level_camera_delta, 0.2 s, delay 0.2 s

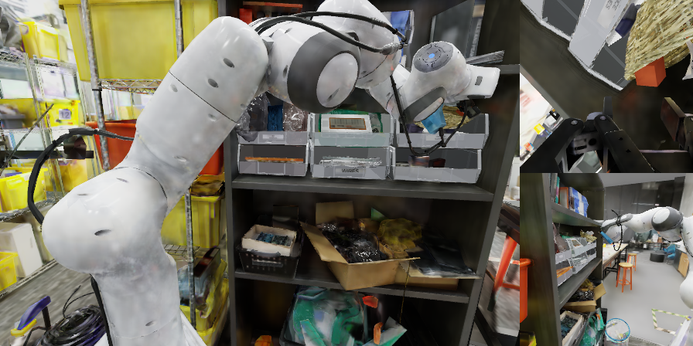R 611 7 774, 73 32 60, -25 -69 68, 49. Camera 277, 0 26 96, 100 0 0

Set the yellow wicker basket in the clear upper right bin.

R465501471489494506499
